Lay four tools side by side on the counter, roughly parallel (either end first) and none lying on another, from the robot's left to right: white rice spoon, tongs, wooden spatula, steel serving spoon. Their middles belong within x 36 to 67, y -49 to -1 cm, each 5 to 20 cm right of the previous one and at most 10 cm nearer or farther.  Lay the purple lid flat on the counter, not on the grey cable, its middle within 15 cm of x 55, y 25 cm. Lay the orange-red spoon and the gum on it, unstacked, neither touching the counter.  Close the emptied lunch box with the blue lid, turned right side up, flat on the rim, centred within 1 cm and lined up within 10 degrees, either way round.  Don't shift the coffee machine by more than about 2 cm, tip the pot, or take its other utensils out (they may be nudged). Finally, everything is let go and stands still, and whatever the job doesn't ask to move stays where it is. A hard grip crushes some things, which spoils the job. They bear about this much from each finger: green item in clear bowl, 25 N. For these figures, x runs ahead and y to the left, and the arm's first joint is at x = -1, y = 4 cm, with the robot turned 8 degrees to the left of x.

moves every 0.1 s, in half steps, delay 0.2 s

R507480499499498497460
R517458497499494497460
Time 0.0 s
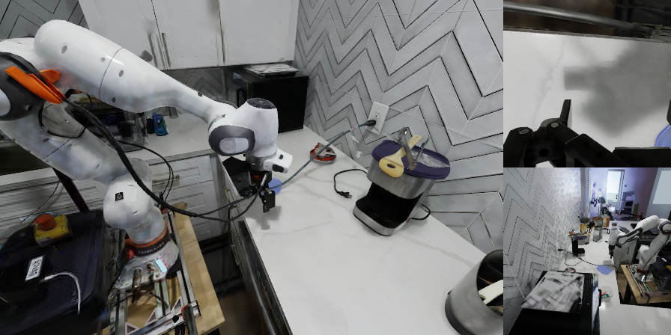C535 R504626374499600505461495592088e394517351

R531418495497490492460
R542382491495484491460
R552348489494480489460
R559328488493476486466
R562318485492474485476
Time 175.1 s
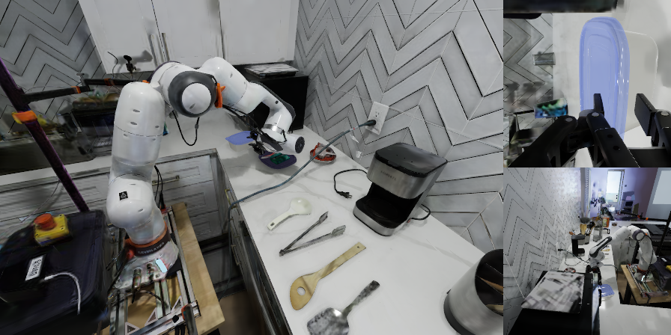C535 R495624491443533575521594474036e454531386

R513498477504496495500
R507498481504496495500
R507496481507496494500
R507494481507496494500
R507494481509494495500
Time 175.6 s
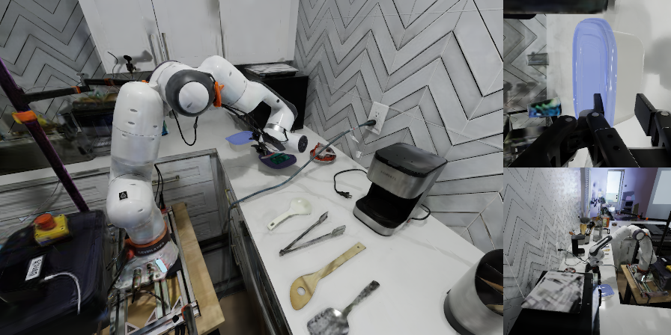C535 R498625488444536575523593473036e453531385

R503494484508494497500
R499494488507494499500
R497494492507496499500
R496494494507496499500
R496494494506496501500
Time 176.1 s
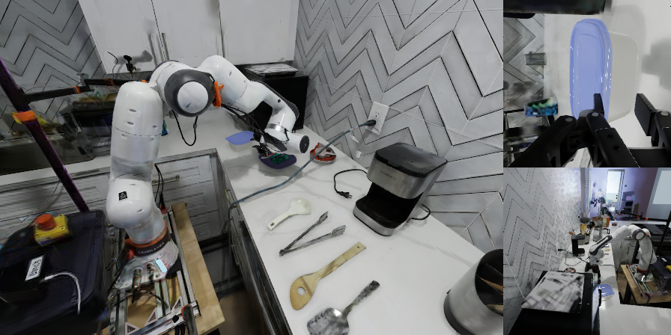C535 R499625486445536575525593473036e453531385

R496494494506496501500
R496496494506496501500
R497498497
hold
hold
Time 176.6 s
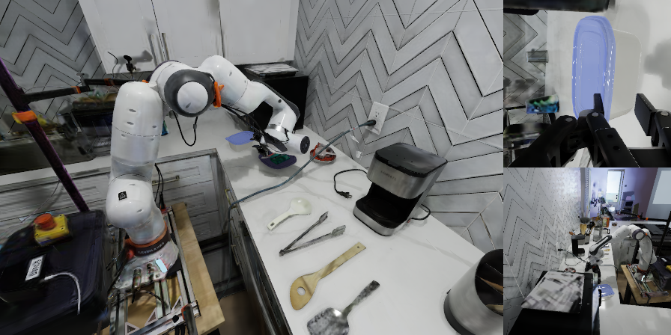C535 R499624485444535575526594476036e453531384

R498504504
R498504504
R499504502
R502504501
R502502501
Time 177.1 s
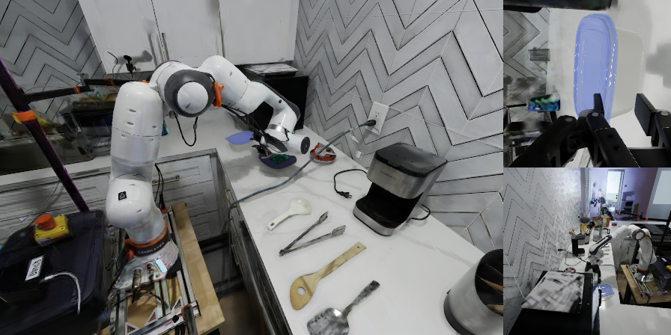C535 R499624485443534575526594477036e454531384

hold
hold
hold
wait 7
R504500502500500500464
R502500501500500500464
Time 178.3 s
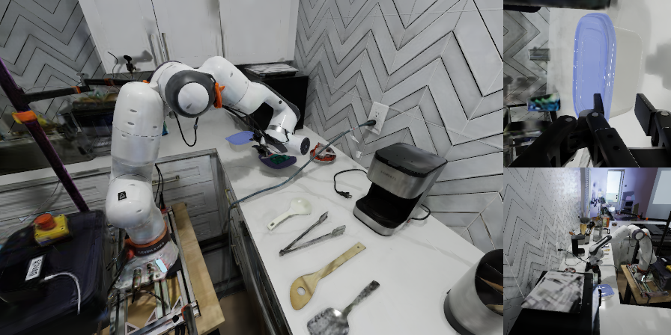C535 R499624485443534575526594477036e454531384

R502500501498500499467
R502500501498500499476
R502502501498500499485
R500502500498500499494
hold
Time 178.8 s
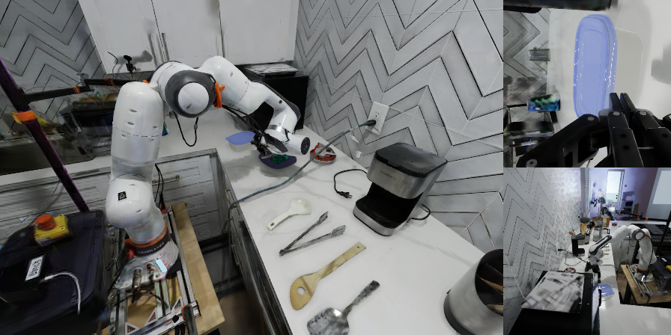C535 R499624485444534575526594477003e454531384

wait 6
R493500506
R485498508
R481498513
R479498517
R481496518
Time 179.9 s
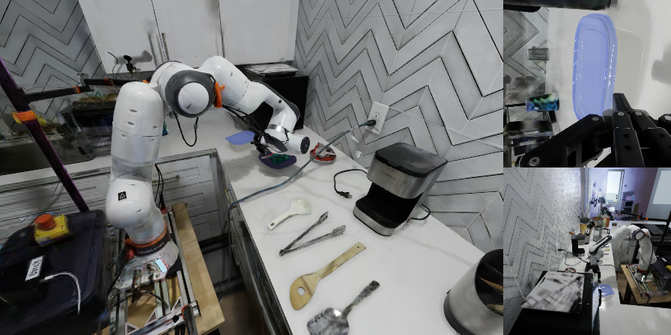C535 R498624486443535575527594477000e454531385

R482496516
R486494511
R488494512
R488492512501506503500
R489492510501506503500
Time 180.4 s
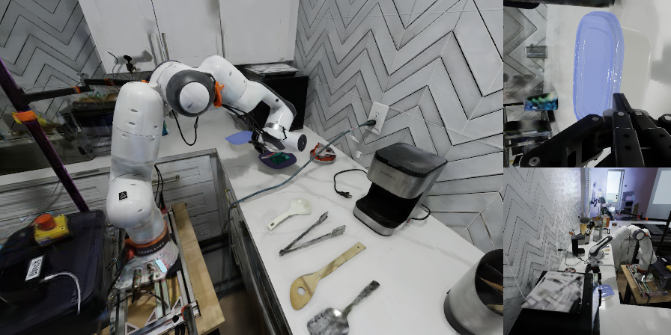C535 R495625489442536574528593477000e453531386

R489492510501506503500
R489492510503506503500
R491490509503506503500
R493492506503506503500
R494492504501506503500
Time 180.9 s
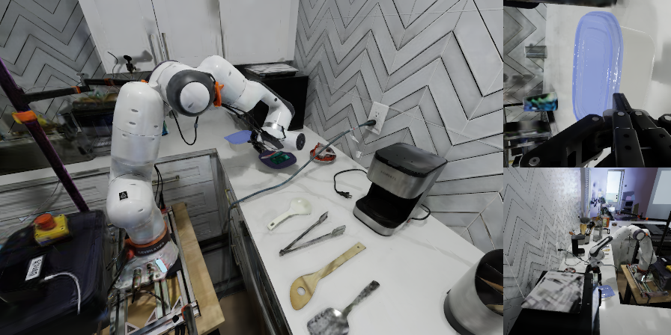C535 R494625491442536573528593477000e453531386

R495492502501506503500
R495492502501506503500
R495492502501506503500
R493494501
R494494499
R495496497
